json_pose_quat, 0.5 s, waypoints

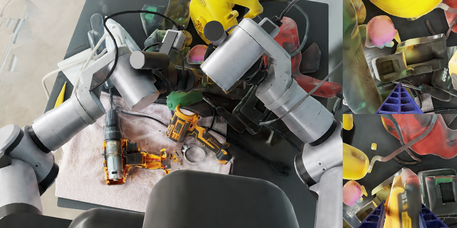R 444 -106 160, 29 -20 -94, -59 -81 -1, 41. L 417 12 98, 33 -46 -83, -20 -89 41, 0. Camera 125 27 1145, 18 2 -98, 12 -99 0
{"right": {"position": [0.444, -0.106, 0.160], "rotation": [0.050, 0.935, -0.305, 0.172], "gripper": 0.041}, "left": {"position": [0.417, 0.012, 0.098], "rotation": [0.227, 0.954, -0.061, 0.186], "gripper": 0.000}}

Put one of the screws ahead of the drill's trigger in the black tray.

{"right": {"position": [0.319, -0.155, 0.168], "rotation": [0.141, 0.794, -0.556, 0.200], "gripper": 0.000}, "left": {"position": [0.336, 0.065, 0.146], "rotation": [0.117, 0.932, -0.300, 0.164]}}
